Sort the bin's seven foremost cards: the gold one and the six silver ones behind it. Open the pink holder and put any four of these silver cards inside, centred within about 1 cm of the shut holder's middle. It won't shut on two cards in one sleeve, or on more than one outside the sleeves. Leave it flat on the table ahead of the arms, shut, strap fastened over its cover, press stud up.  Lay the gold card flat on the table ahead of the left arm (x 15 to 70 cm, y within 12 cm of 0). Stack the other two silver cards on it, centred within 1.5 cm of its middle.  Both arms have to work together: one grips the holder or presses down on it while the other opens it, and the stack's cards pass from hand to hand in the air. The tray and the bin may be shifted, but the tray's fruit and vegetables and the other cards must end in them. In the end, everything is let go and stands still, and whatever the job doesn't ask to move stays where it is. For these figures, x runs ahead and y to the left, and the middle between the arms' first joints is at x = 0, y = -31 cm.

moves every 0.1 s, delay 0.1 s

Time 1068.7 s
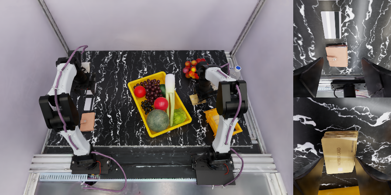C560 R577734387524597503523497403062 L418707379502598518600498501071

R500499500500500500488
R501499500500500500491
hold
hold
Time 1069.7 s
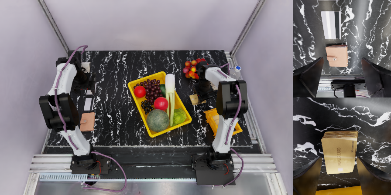C560 R577734387524597503523497403063 L418707379502598518600498501071

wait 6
R500491501
R500483502
R502472498
R505463495
R510456486501500500494
R514450479502500500494
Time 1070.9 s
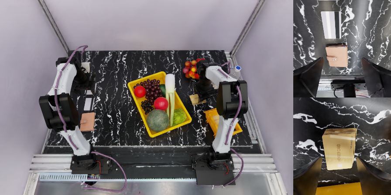C560 R577731386524597502524496403063 L418707379502598518600498501071

R519452474502499501492
R523459469
R525474461499496500500
R524488456497494500500
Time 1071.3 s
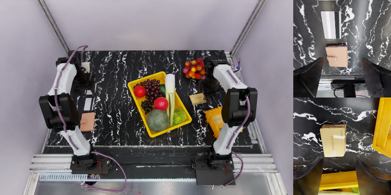C560 R582717382524597507522501403055 L418707379502598518600498501071

R524496454497492500500
R525497458499492501500
R525498461500493501500
R524498465502493501500
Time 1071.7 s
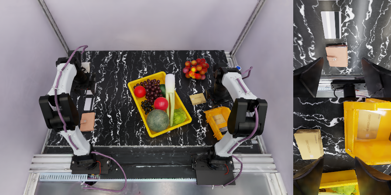C560 R590716367525597503526496403055 L418707379502598518600498501071

R523499467503493502500
R522500467503494502500
R518504474503495502500
R512509481503495503500
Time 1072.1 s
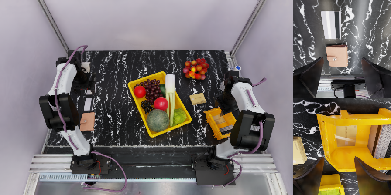C560 R598716355526597504527496404055 L418707379502598518600498501071

R504516492503495503500
R500521498502496503500
R498523503503496503500
R498524506504497503500
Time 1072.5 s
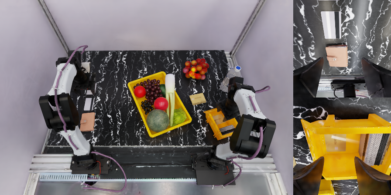C560 R601720350525597504529496404055 L418707379502598518600498501071

R498524506503498503500
R498524506503498503500
R498517506502498503500
R497511505502498503500
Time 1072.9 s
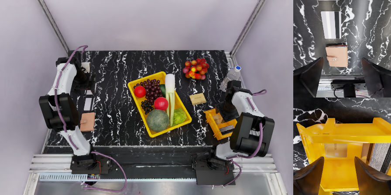C560 R601727350526597505530497405055 L418707379502598518600498501071

R497506505502498503500
R497505503502498503500
R497505502501498503500
R496505501501498504500
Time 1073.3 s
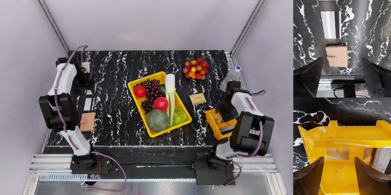C560 R601728352526596507530498405055 L418707379502598518600498501071

R497504500500499503500
R498503500
R499502499
hold
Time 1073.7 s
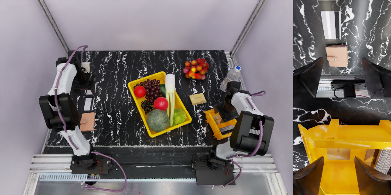C560 R600729352523597507532499405055 L418707379502598518600498501071

hold
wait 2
R501504498
R502509496501500500500
R503514495502500500495
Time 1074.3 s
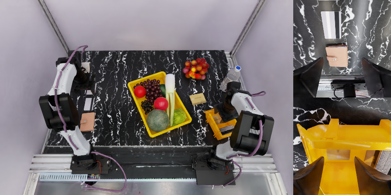C560 R600729351523597507532499405055 L418707379502598518600498501071

R503515496502500500495
R503512499504499500493
R504510502504499500500
R503508504504499500500
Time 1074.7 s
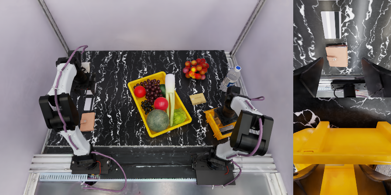C560 R601735348522597506531499405048 L418707379502598518600498501071

R502505505504499499500
R501504506503499499500
R501505504
R500503504
